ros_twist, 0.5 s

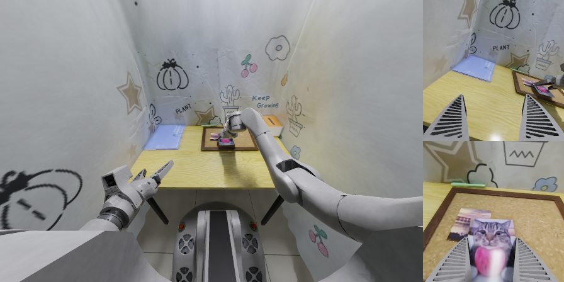R 575 -71 55, 66 6 -75, 9 -100 0, 91. L 214 259 172, 93 0 -37, 11 -95 29, 119. Camera -112 23 572, 78 1 -63, 0 -100 -2

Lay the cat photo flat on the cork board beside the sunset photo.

right_twist: {linear: {x: 0.066, y: -0.127, z: 0.001}, angular: {x: 0.00, y: -0.01, z: -0.12}}
right_gripper: {position: 0.090}
left_twist: {linear: {x: 0.000, y: 0.000, z: 0.000}, angular: {x: 0.00, y: 0.00, z: 0.00}}
left_gripper: {position: 0.120}
